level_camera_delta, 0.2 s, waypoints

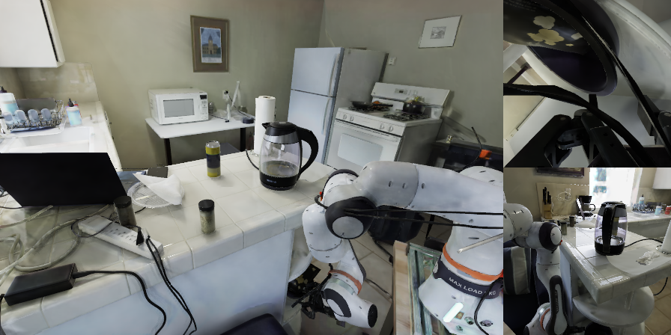R 241 956 738, -51 58 63, -29 57 -77, 44. Camera 1044, 1 42 91, 100 -3 0

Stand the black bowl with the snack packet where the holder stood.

R489518518503495504499
